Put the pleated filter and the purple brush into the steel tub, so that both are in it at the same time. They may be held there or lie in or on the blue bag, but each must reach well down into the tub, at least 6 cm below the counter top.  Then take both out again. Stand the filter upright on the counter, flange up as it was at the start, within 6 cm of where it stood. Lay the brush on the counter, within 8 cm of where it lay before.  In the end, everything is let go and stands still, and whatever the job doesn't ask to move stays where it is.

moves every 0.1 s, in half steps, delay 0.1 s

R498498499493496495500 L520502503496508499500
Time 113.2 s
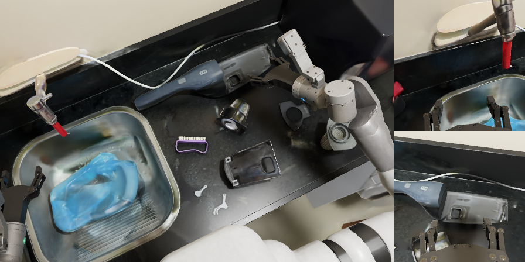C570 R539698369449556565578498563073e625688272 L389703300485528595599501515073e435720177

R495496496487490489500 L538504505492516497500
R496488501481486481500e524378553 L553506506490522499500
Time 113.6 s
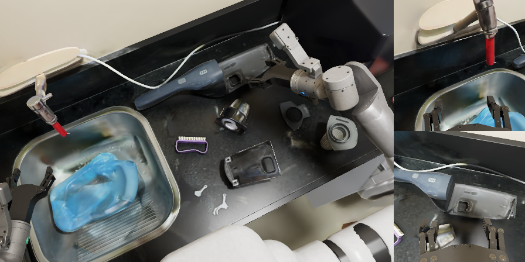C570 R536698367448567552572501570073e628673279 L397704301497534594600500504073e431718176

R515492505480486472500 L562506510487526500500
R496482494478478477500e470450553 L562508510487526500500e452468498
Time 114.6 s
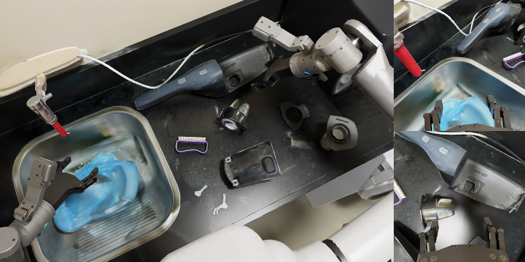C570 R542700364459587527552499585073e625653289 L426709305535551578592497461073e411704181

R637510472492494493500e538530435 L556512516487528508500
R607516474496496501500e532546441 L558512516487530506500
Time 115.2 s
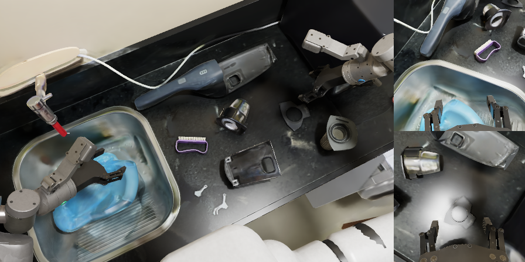C570 R572704357459589521546500589073e633661273 L444713310552564557576496435073e400695198

R566516483502500507500 L557514525492530512500e488472583
R566516483504500508500 L553516523491530514500
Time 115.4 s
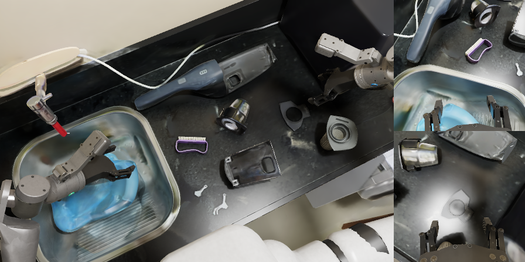C570 R579705356457588522545500589073e634664268 L450715311555568549569496428073e399692205

R565518479505498510500 L557514525491530514500
R566520477505498510500 L556514526493530514500
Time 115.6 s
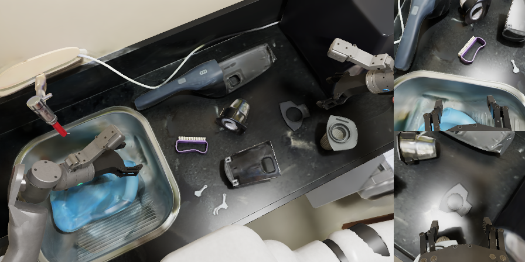C570 R585707354454586523544499590073e635666264 L456717313557572540561496421073e398690214

R563520472505500510500 L556516528493532514500
R563520467504500512500 L554518528493532514500e512452587
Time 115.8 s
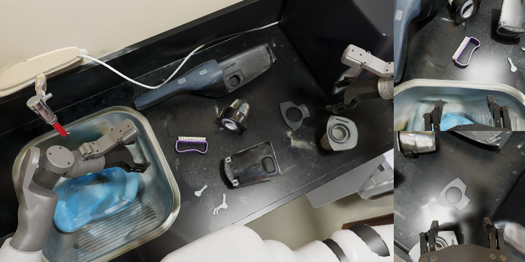C570 R591709352451584524543499590073e636667258 L461719316557576532552497415073e399688222

R560520464505500515500e506492443 L551520529495530515500e515446584
R558522461505500517500e503488444 L547522529496530518500
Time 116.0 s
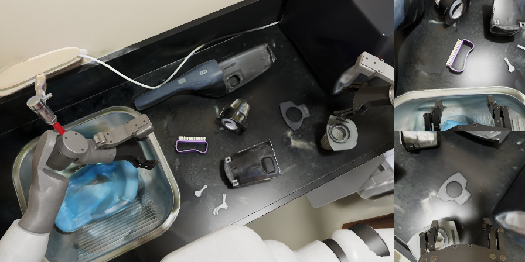C570 R596710349446580526542499591073e636668253 L467721318557579523542497409073e401684231

R557524454507500517500 L549522528498530518500
R553524453508502520500 L551520529498530518500
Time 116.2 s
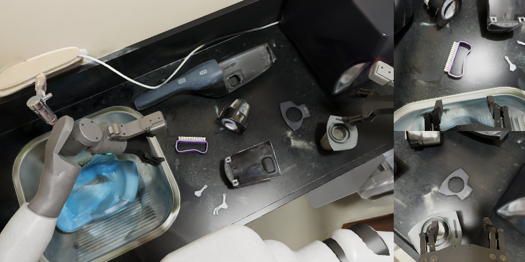C570 R602712345441576527541499591073e636667247 L472723321554583516532498405073e404680239

R546522448509502522500e498484446 L552520527498530518500e545446577
R539518450509500522500e503426461 L548518528498528516500e545442571
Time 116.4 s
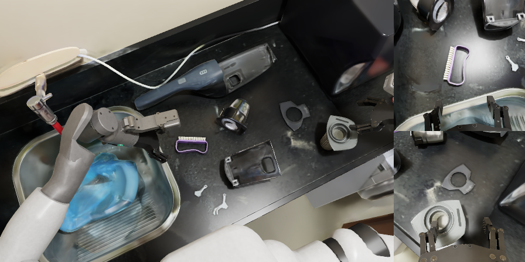C570 R606714340435570530541499591073e636667242 L478726323550586510522498402073e408676247

R532522463502502511500 L525512519500518513500
R528524463499502508500 L520510516501514509500
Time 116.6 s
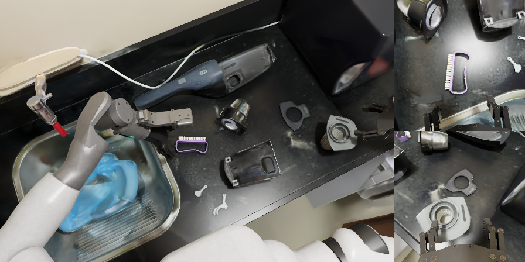C570 R609715336430563533541499591073e636661238 L482727326547588505513499401073e412671253

R518514466504500512500 L522512514501514509500
R524522462499500508500 L525510513499514508500e531460532
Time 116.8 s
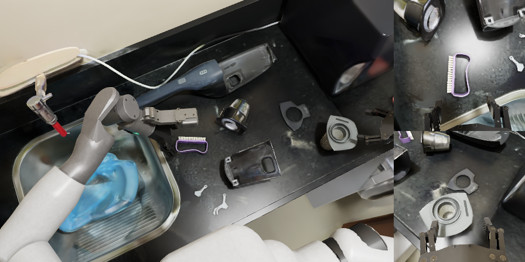C570 R611715333427559534541498591073e636656238 L484728327544590503508499400073e415669256

R517516470499500508500 L519508511500510506500e526454528
R511510481500500506500e499472508 L504504512502506507500
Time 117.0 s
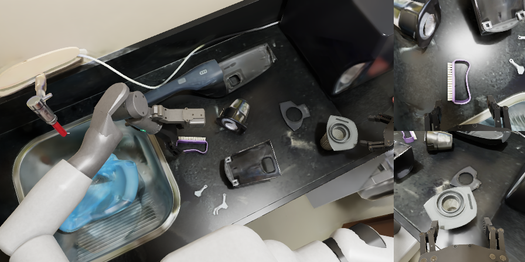C570 R613717330425556535541499591073e636652238 L487729328543590501504499400073e418666259

R509508486501500504500e500470511 L506504508501506504500
R508512484501500504500 L509504505501506504500
